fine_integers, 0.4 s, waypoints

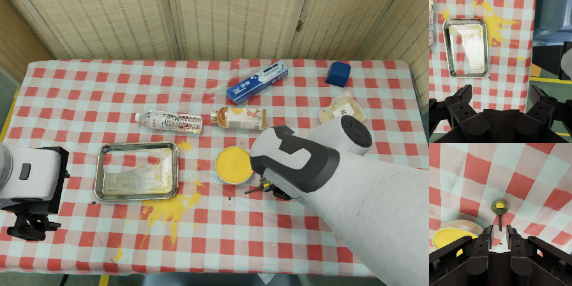R 419 -175 76, -4 34 -94, -96 -27 -6, 21. L 334 254 319, 1 -1 -100, -100 0 -1, 85. Camera 227 -46 845, 38 2 -93, -2 -100 -2
41887,-17454,7640,-22926,17194,3504,2073,33409,25398,31944,-22176,22236,-153,8494

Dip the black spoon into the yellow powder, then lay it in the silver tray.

41497,-15592,2457,-22904,17187,3496,2101,33408,25398,31943,-22176,22236,-153,8494
